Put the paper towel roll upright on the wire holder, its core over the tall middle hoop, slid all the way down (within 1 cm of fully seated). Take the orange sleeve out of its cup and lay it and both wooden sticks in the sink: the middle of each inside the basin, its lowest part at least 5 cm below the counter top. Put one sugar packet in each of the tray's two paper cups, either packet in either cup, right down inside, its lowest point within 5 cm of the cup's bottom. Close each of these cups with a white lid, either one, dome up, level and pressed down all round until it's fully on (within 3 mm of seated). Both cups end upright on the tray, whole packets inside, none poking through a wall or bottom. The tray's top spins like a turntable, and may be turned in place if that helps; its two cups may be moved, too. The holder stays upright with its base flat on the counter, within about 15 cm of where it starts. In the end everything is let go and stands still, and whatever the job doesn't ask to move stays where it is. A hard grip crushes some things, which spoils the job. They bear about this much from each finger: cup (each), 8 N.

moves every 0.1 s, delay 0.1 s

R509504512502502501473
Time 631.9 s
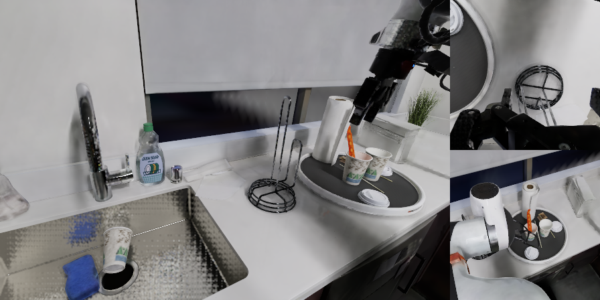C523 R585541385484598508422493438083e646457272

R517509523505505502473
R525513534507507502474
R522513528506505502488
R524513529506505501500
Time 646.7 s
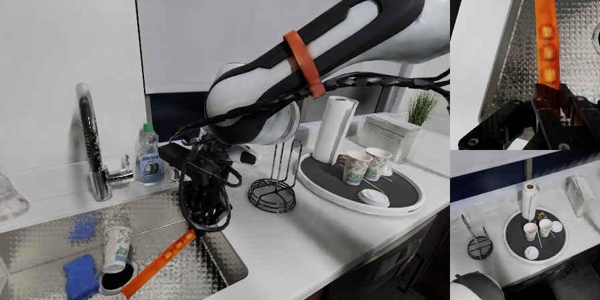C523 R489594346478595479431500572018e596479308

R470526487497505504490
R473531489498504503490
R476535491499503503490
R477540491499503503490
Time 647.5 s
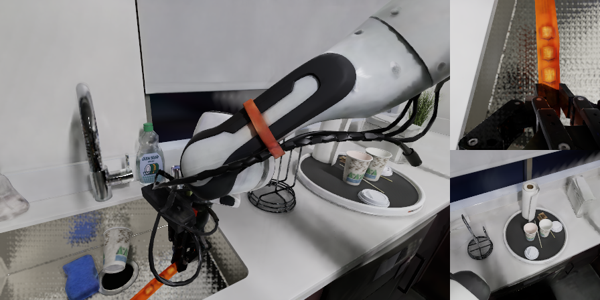C523 R480617342477595477433501575018e585492312

R488534497499502503490
R488536496500501503490
R488538497500500504490
R488540496500500504490
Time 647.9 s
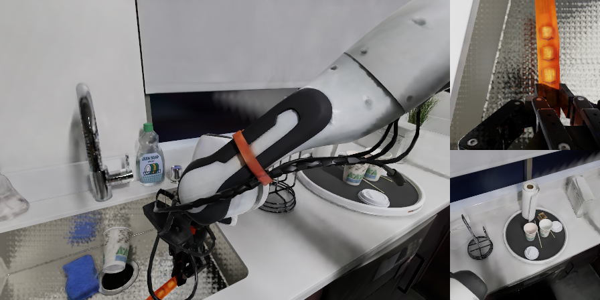C523 R479627342477595478435502576018e581498314

R489534496500500504490
R489531497500500503490
R489526497500499503490
R488521497500499504490
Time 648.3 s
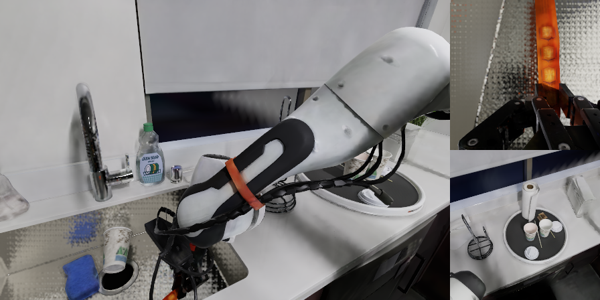C523 R479639342477595477435502576018e578506316

R489518497500499504490
R490515497500500504490
R490513496500500504490
R490510496500500504490
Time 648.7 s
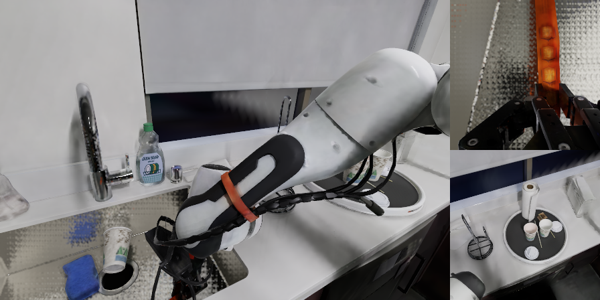C523 R478644342477595477435502576018e576510317

R491509496500500503490
R491509496500500503490
R491509496500500503490
R491507496500500503490
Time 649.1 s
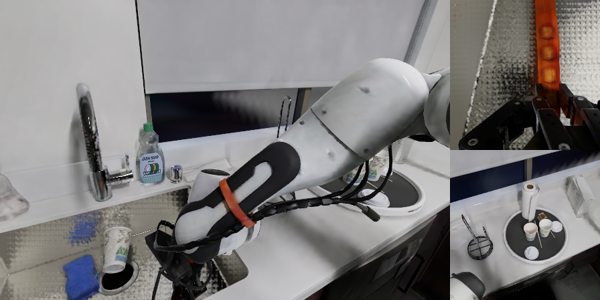C523 R478648342477594477435502576018e576513317

R492504496500500503490
R492502496501500504490
R492500496501499504490
R493500495501499503490
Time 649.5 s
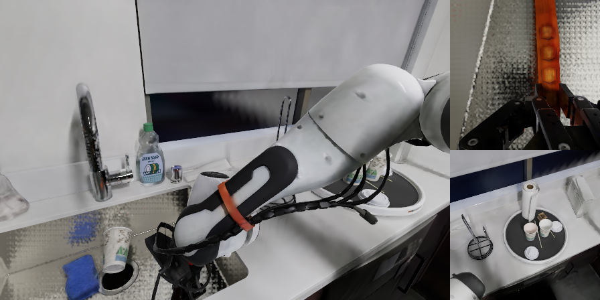C523 R478649342476594477435502576018e575514317

R494500495500500503490
R495500495
R497500497
hold
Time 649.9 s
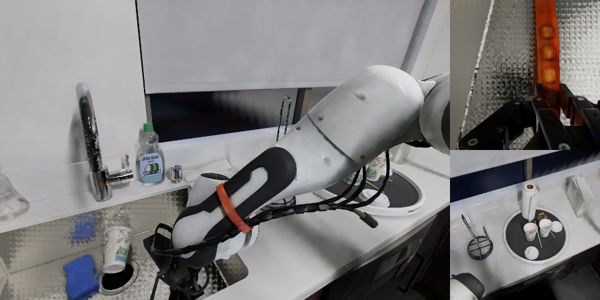C523 R476649341474594477435500576018e575514317

hold
hold
hold
R502499500500500500520
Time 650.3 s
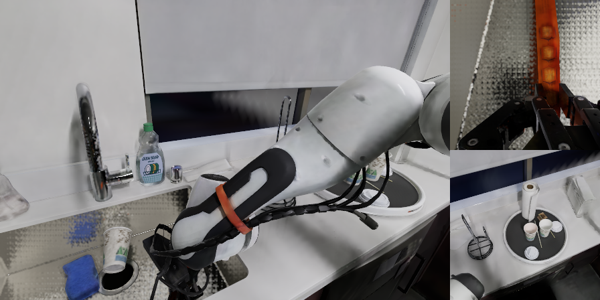C523 R476649341474594477435500576018e575515317

R502499500500500500520
R502499500500500500520
R502500500500500500513
hold
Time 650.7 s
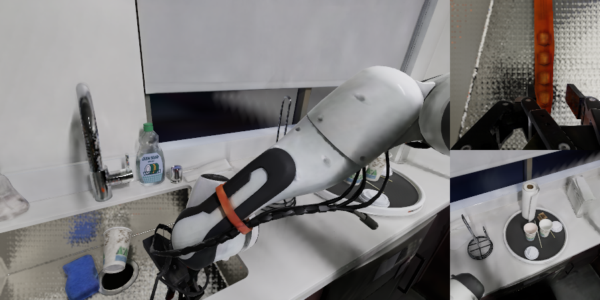C523 R476649341474594477435500576037e575514317

hold
hold
hold
hold
R500498500
R500498499
R500498499
R500498499
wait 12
R500476500500500500488
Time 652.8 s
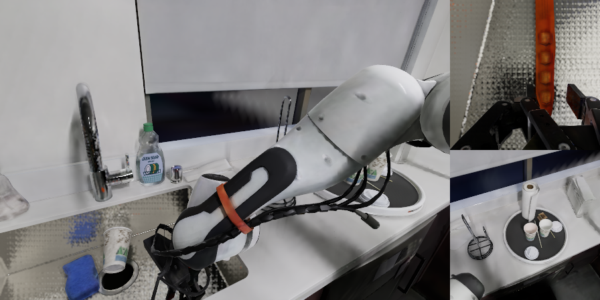C523 R476649341474594477435500576038e575513317

R500452500500500500488
R501430500500500499488
R504417498
R507414498499501497500
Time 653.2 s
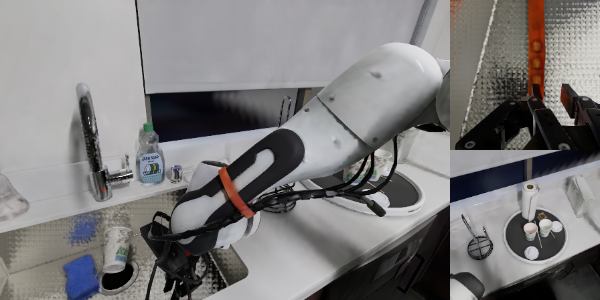C523 R474634342472593478433498575026e578505315

R510416498499501497500
R516422502499502497500
R520427505500502496500
R534438515502498496500
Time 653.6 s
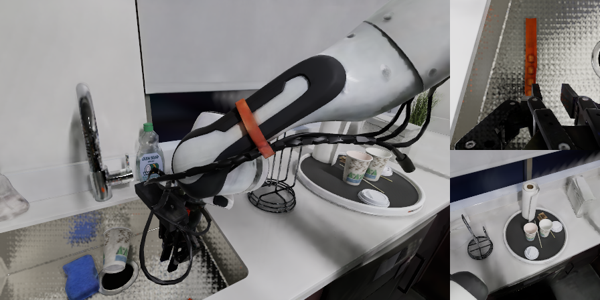C523 R475607342472593477433498574026e587489311

R546446523504494495500
R552464528505491495500
R554479529506490495500
R551490528506490495500
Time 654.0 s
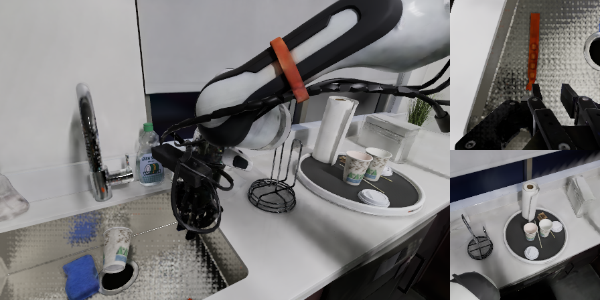C523 R487592349474594478428497569026e595479308

R538497521505492496500
R536498520505492496500
R537496522506491496500
R541494525506490496500
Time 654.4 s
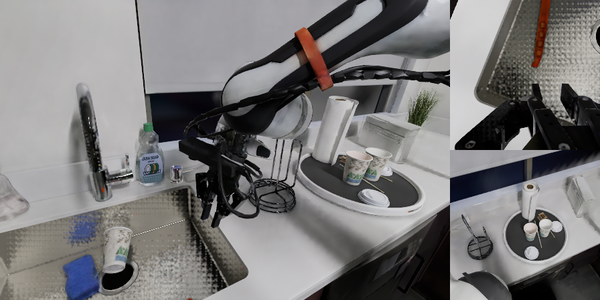C523 R498592355477595480423495563026e601475308

R535493522505492496500
R536492523505493496500
R538492524505492496500
R542492526506491496500
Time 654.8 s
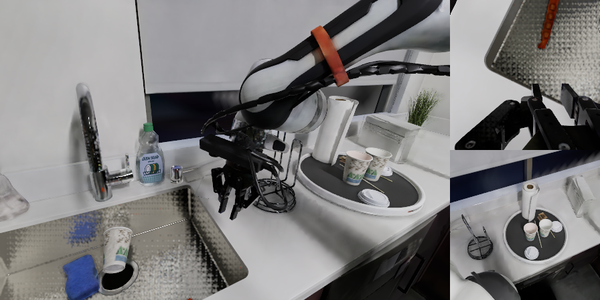C523 R507591360480596482419494558026e605473308

R535493522505492496500
R536492522505492496500
R538492523505492496500
R541491526506491496500
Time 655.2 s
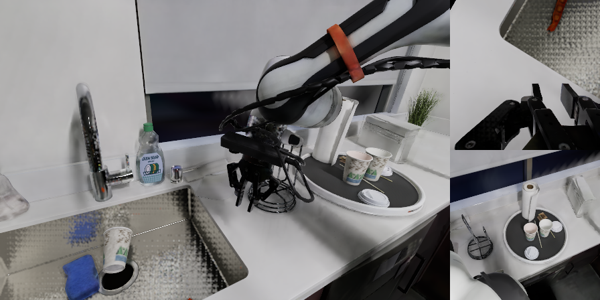C523 R519590367482597484414492550026e610470307

R535492522505493496500
R536491523505492496500
R538491523505492496500
R542491526505491496500
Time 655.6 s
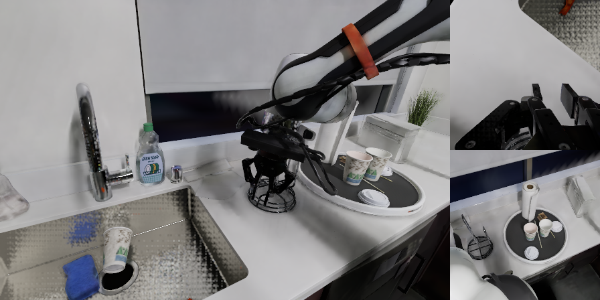C523 R529589373485598487410492543026e613468306

R535492522504493496500
R537492522505492496500
R538492523505491496500
R542492524506491496500
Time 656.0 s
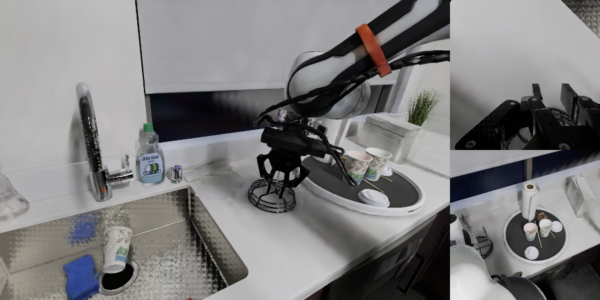C523 R540588379487599489407491535026e617466306

R535492521505493497500
R536492522505493497500
R538492523506492497500
R542493525507491496500
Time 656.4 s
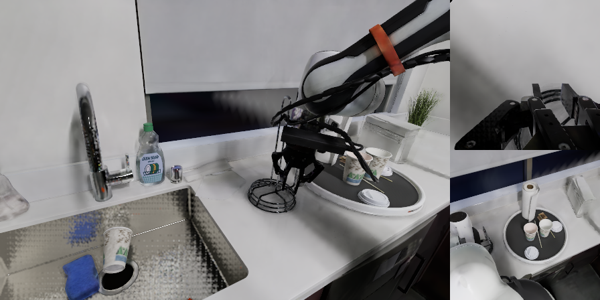C523 R551587384489599491404492528026e621465305

R535493522506493497500
R536494522506493497500
R537494523506493498500
R542494526506493497500
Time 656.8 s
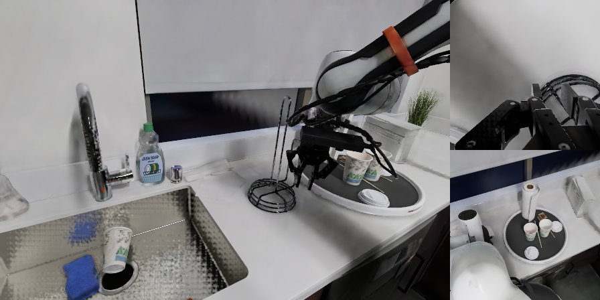C523 R562587388491599493402492520026e624464304

R535494523505495497500
R537494522506495497500
R538494522506494498500
R542495523506493498500
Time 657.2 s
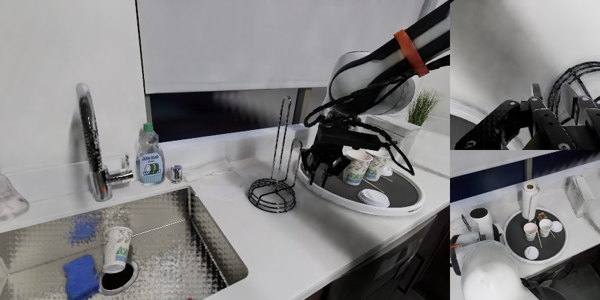C523 R572587392492600495402492516026e627463304

R536495521505495498500
R538495521505495497500
R539495521506494497500
R543495522506493497500
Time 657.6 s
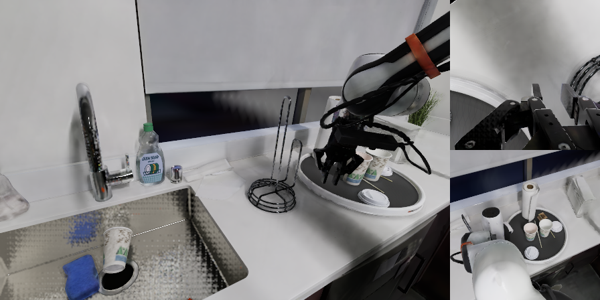C523 R585588397492600498401492509026e630462303

R536495519506495497500
R538495519505495497500
R540495519506494497500
R545496521506493497500
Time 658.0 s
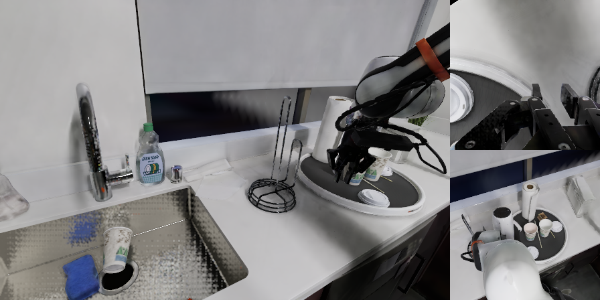C523 R595589400493600500400493505026e632462303

R538495519505495497500
R539495519505495497500
R540495520505494497500
R544496521506493497500
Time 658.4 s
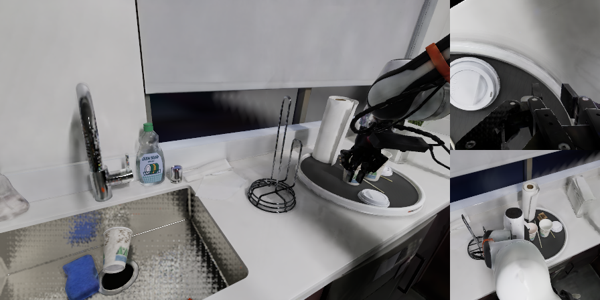C523 R608590404493600503400493498026e634462303

R537495519505494497500
R539496519505495497500
R540496520505494497500
R544496522505494497500
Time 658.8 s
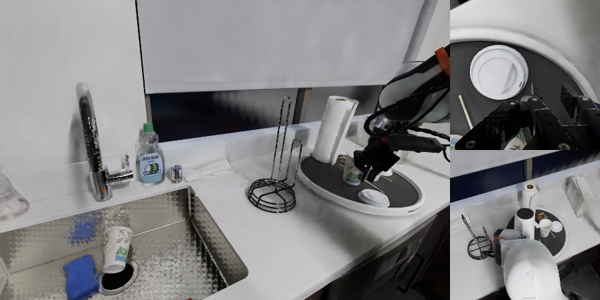C523 R619590407494600506400494492026e637462304

R537496520504495497500
R538498521504495497500
R539500524505494497500
R540502526505493497500
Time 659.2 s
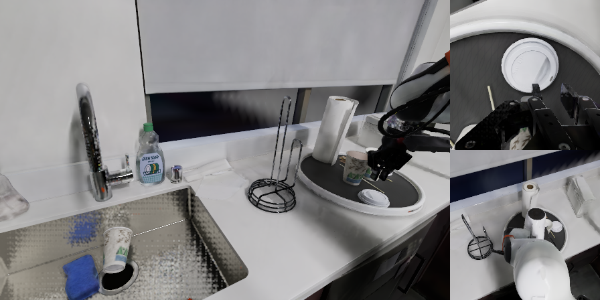C523 R631590409494600508401496486026e639462304

R536503524504494497500
R528508527503496498500
R520510529503498498500
R516512532502498498500
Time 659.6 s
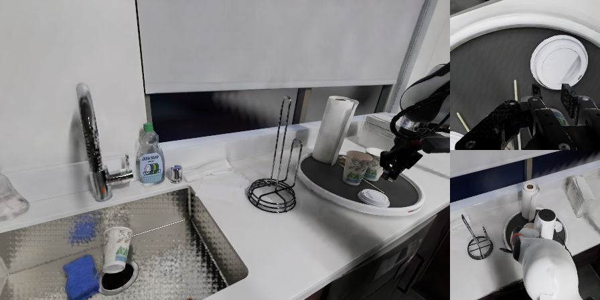C523 R641591412495599511402497481026e640462306

R514511533
R512509532
R511507531
R510506529
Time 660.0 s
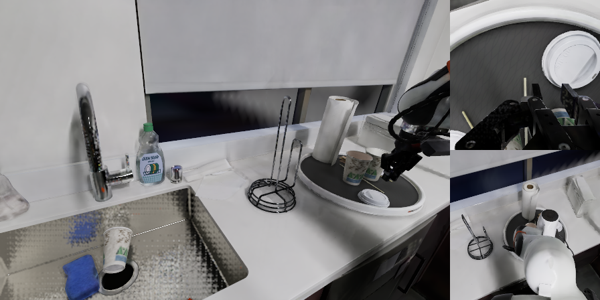C523 R643594415495599511402497480026e639464309

R510506528
R510505528502499498500
R510505527
R507504525
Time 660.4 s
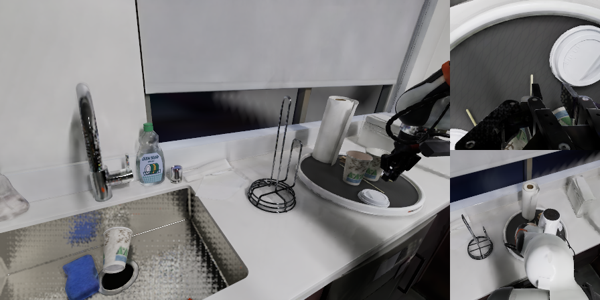C523 R645595417495599511402498479026e639465312

R505503523
R504502521
R503501521
R503501520
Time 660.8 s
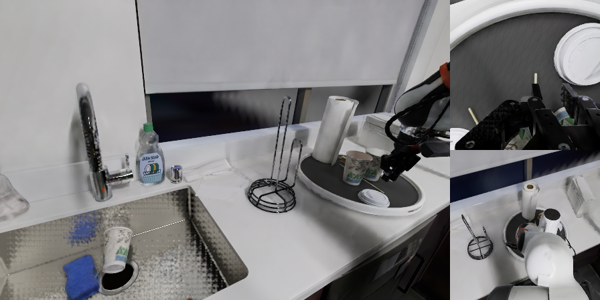C523 R646595418495599511402498479026e639466314

R503501518
R503501514
R502500509
R501499504
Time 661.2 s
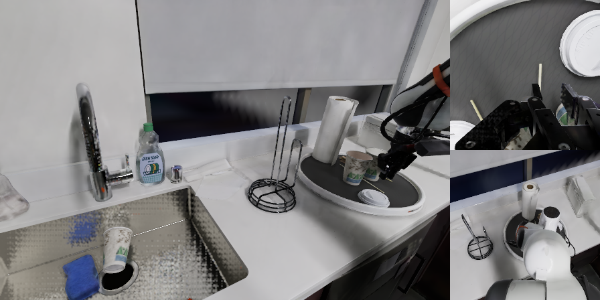C523 R646596423497599512402499479026e638467316

R501498500
R500497498
R500497497
R499497497
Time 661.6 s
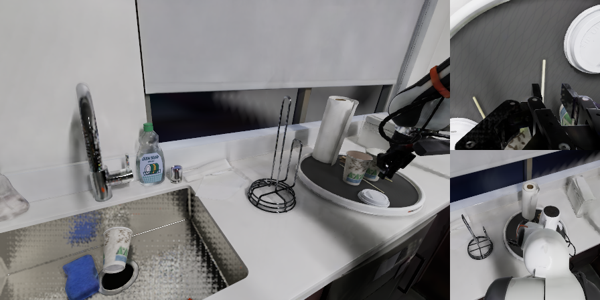C523 R647596424497599513402500479026e638468317

R498497497
R498497497
R498497497
R498497497
R498497497
R498509499500500501492
R499518500500500501492
R501526501500500500492
R502530504
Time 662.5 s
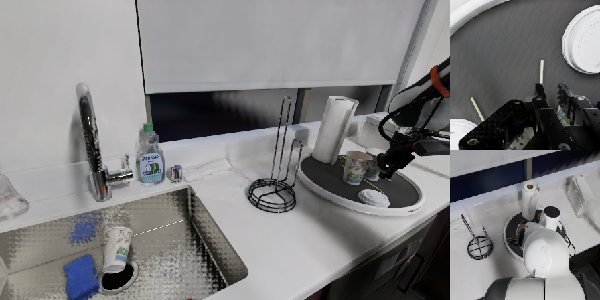C523 R646597423495599513402498479018e638468318

R502530506
R501528506
R501524506
R501521506
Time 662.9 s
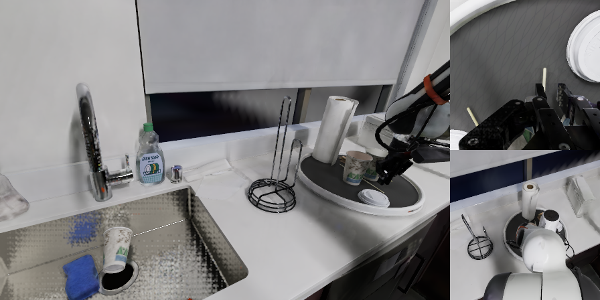C523 R647603423496599513402499479018e637469320

R502518506
R502516506
R502515506
R502514506
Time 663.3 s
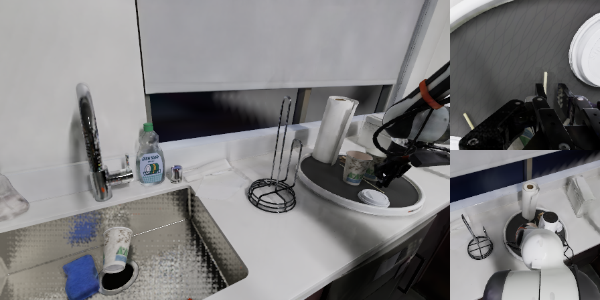C523 R646605423496599513402499479018e636471322

R502513506
R502512506
R502512506
R502512506
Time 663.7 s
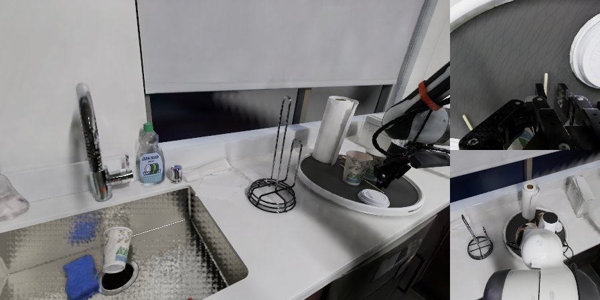C523 R646606423496599513402499479018e636471323

R502512506
R502509506
R501505505
R500502504
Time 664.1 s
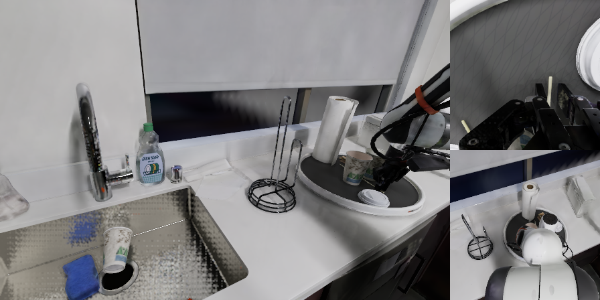C523 R647610424497599513402499479018e636472325

R499500503
R499500502
hold
hold
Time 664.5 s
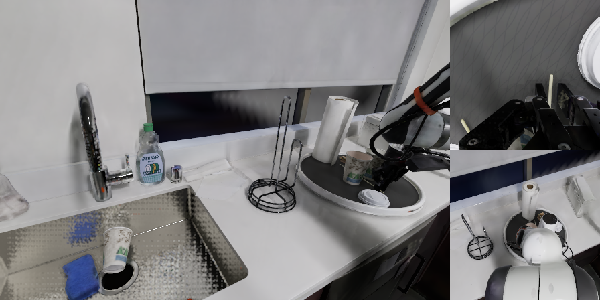C523 R647609424496599513402499479018e636473325

hold
hold
R500501500500500500482
R500501500500500500482
R500500500500500500482
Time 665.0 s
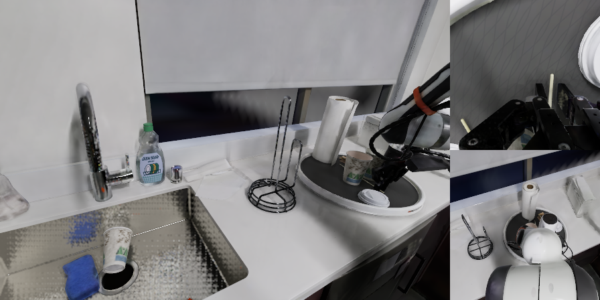C523 R647610425496599513402499479003e636473325

hold
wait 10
R495478492
R491456486
R492433480
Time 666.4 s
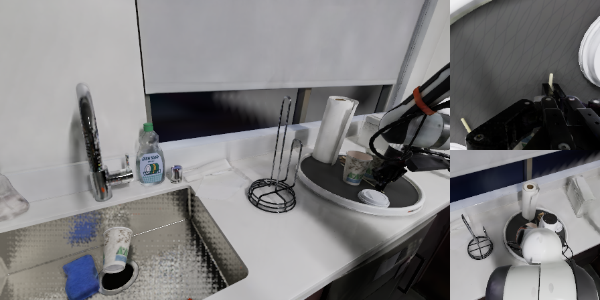C523 R646608425496599513402499478003e637471323

R496415473
R499430472
R501431467
R501433464
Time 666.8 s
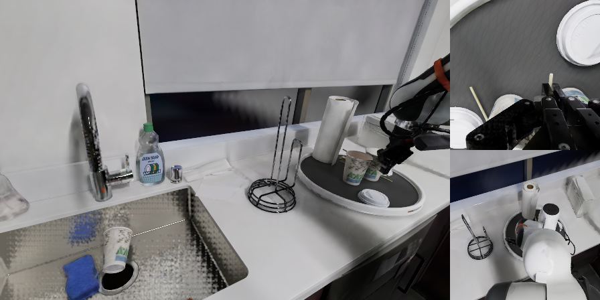C523 R645590424495599514403499477003e639466313

R501452469498502499497
R500468475
R501485480
R502496484498502498497
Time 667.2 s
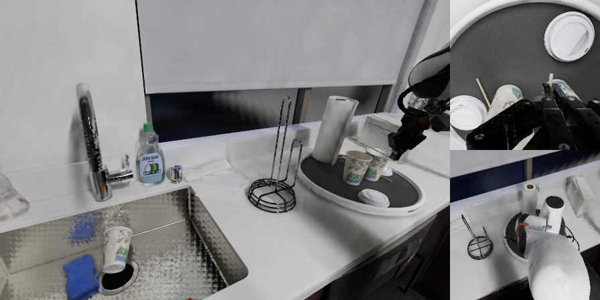C523 R644575419494599514403498477003e642461302

R502500486498503498497
R502498488498503498497
R501496490
R501494492
